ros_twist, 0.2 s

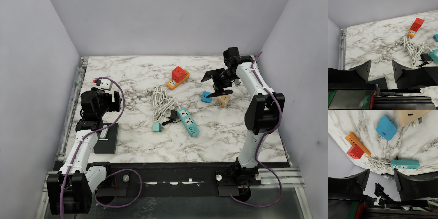R 410 -185 150, 18 31 -93, -92 -27 -27, 82. L 339 276 183, 91 -22 -35, -24 -97 0, 68. Camera -168 41 960, 49 -1 -87, -1 -100 0

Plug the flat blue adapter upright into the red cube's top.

right_twist: {linear: {x: 0.038, y: -0.023, z: -0.065}, angular: {x: -0.29, y: 0.26, z: -0.54}}
right_gripper: {position: 0.082}
left_twist: {linear: {x: 0.000, y: 0.000, z: 0.000}, angular: {x: 0.00, y: 0.00, z: 0.00}}
left_gripper: {position: 0.068}
